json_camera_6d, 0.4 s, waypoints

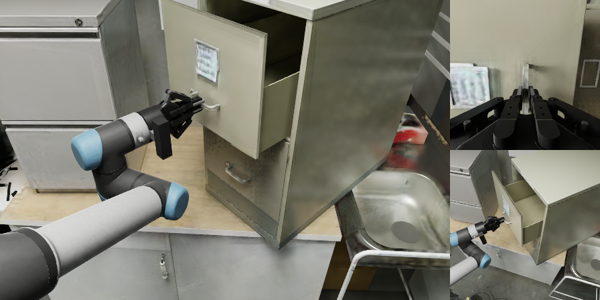R -70 -112 872, 75 -40 53, 0 79 61, 9. Camera 976, 0 -79 -61
{"arm": {"position": [-0.070, -0.112, 0.872], "rotation": [0.666, 0.454, -0.592, -0.002, 0.794, 0.608], "gripper": 0.009}}

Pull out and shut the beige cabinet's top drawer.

{"arm": {"position": [-0.014, -0.142, 0.912], "rotation": [0.666, 0.454, -0.592, -0.002, 0.794, 0.608], "gripper": 0.000}}
